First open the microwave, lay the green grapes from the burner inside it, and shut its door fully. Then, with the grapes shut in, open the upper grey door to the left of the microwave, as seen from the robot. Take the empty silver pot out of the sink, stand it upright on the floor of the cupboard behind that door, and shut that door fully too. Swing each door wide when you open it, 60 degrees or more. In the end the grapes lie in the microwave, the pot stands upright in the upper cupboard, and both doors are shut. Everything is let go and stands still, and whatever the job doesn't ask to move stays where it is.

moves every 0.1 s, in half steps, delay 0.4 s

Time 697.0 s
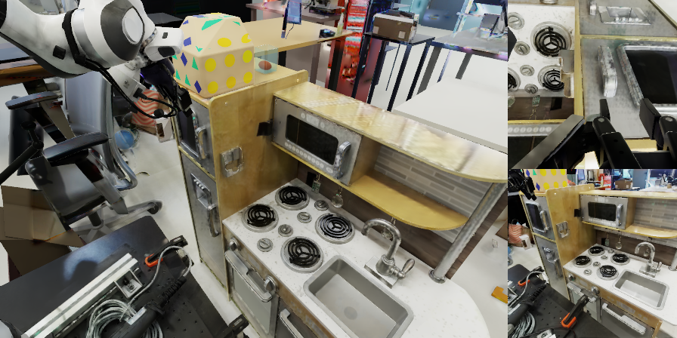C538 R451587420524591532431493572041e405482296

R464504469493496506518
R464502469493496506509
R469500472495496505500
R479498480
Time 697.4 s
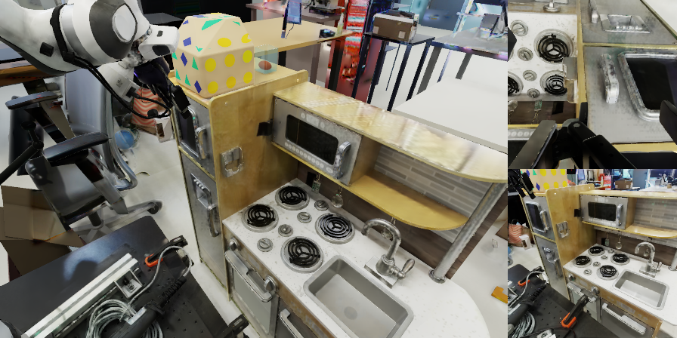C538 R449586417523592531430493571076e404481292

R491498488
R499500494
hold
R503502503
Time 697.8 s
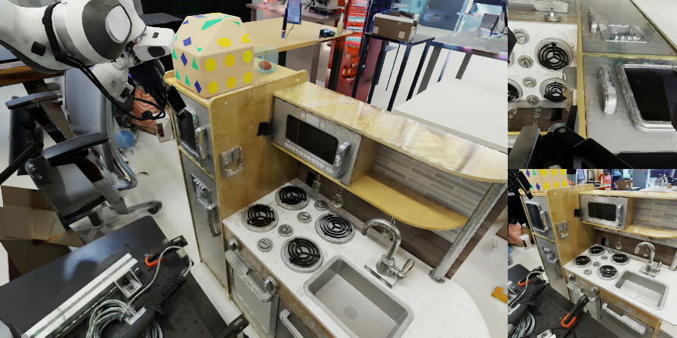C538 R445587414521593529429494570089e403481291

R503502505
R503502505
R503502505
R503502505
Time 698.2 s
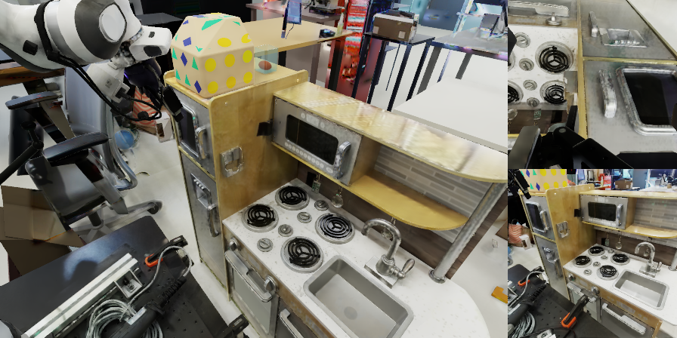C538 R444586412520594529429494570089e402481289

R503502505
R503502505
R503502505
R503500505
R503500505
R503498505
R503498503
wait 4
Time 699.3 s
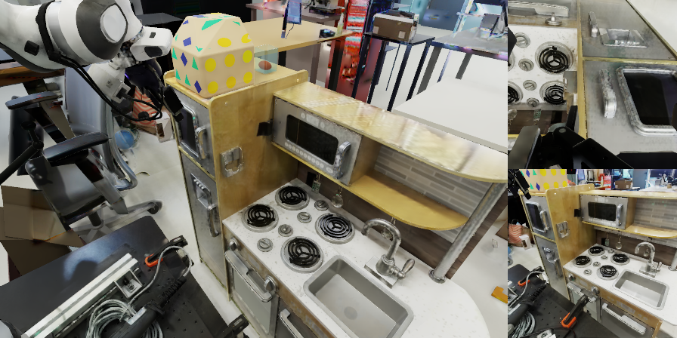C538 R444586413520594529429494570089e402481289

hold
hold
hold
hold
